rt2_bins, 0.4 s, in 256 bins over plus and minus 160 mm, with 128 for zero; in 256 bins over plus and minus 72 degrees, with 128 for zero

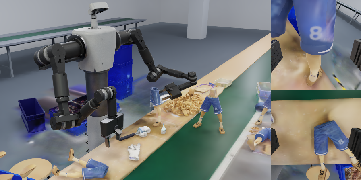R 478 -433 218, 0 0 -100, -3 -100 0, 80. L 320 386 181, -62 -72 -30, -78 54 31, 80. Camera 1326 -1485 1000, -52 78 -34, 83 56 0

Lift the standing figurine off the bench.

0 128 128 128 128 128 128 0 117 115 122 128 128 126 0
